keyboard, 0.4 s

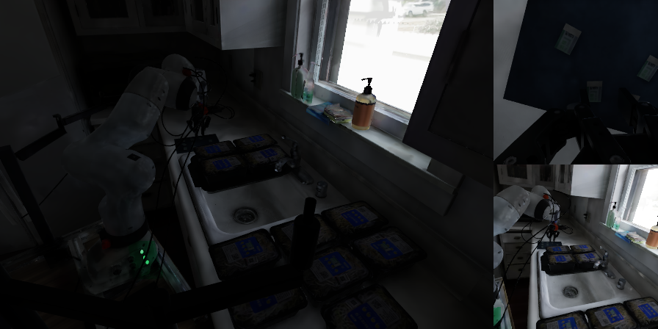R -259 639 1337, -6 100 1, -77 -4 -63, 35. Camera 673, 0 53 85, 100 0 0

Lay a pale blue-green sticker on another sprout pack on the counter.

-
